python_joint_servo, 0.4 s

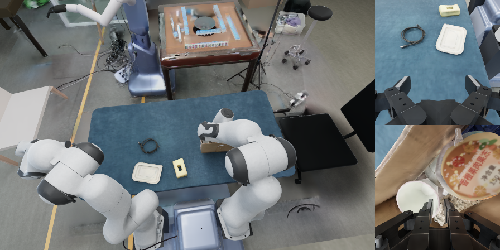R joints 37 0 -30 -152 23 155 -11, 434 -188 108, 6 17 -98, -74 -66 -16, 18. L joints 36 19 19 -112 -30 89 111, 348 547 197, 1 -71 -71, -100 -2 0, 85. Camera -101 -3 1233, 50 -3 -86, -11 -99 -3
right.servo_j([0.638, 0.004, -0.518, -2.651, 0.394, 2.703, -0.186])
right.gripper.move(0.018)
left.servo_j([0.634, 0.328, 0.330, -1.960, -0.516, 1.557, 1.939])
left.gripper.move(0.085)

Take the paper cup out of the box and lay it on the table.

right.servo_j([0.641, 0.065, -0.509, -2.625, 0.463, 2.721, -0.240])
right.gripper.move(0.006)
